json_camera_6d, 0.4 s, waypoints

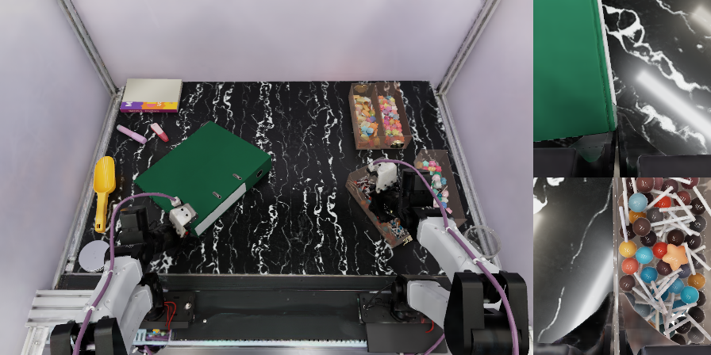R 288 78 982, -32 -17 93, 88 -41 23, 2. L -199 161 979, 65 -16 74, 63 65 -42, 3. Camera 949, -2 -51 -86
{"right": {"position": [0.288, 0.078, 0.982], "rotation": [-0.340, -0.896, -0.285, 0.883, -0.408, 0.231], "gripper": 0.002}, "left": {"position": [-0.199, 0.161, 0.979], "rotation": [0.416, -0.742, -0.526, 0.633, 0.651, -0.418], "gripper": 0.003}}

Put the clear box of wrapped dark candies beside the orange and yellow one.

{"right": {"position": [0.286, 0.058, 0.955], "rotation": [-0.345, -0.892, -0.291, 0.878, -0.416, 0.235], "gripper": 0.000}, "left": {"position": [-0.199, 0.161, 0.979], "rotation": [0.416, -0.742, -0.526, 0.633, 0.651, -0.418], "gripper": 0.000}}
